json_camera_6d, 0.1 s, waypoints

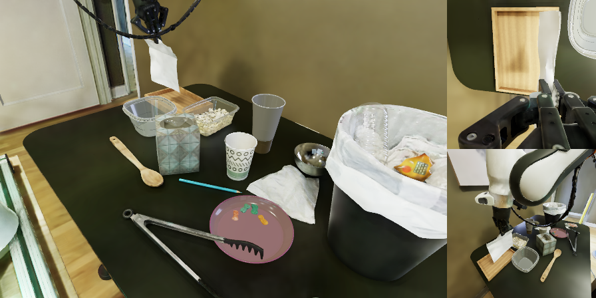R -221 -366 920, 14 71 69, -71 56 -43, 9. Camera 504, 5 -82 -57
{"arm": {"position": [-0.221, -0.366, 0.920], "rotation": [0.690, 0.433, -0.580, -0.710, 0.562, -0.425], "gripper": 0.009}}

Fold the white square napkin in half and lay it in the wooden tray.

{"arm": {"position": [-0.223, -0.358, 0.932], "rotation": [0.695, 0.436, -0.571, -0.706, 0.563, -0.429], "gripper": 0.000}}
